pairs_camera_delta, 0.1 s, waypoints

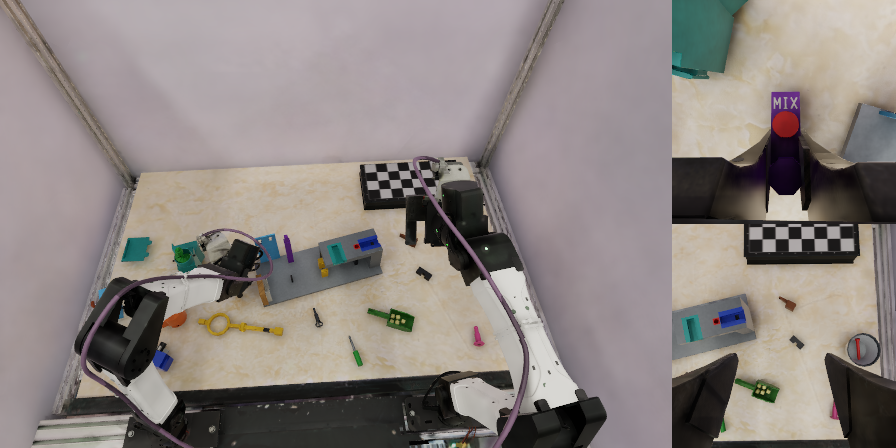R 205 3 835, -4 -32 94, 100 -4 3, 90. L -279 157 1054, -36 -3 93, 83 -46 30, 24. Camera 983, 0 -56 -83

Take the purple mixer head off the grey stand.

R: position x=+0 y=-1 z=+0 rotation rx=+0.0 ry=+0.0 rz=+0.0 | L: position x=+0 y=+1 z=+4 rotation rx=-0.7 ry=-0.2 rz=+0.4 grip=-24
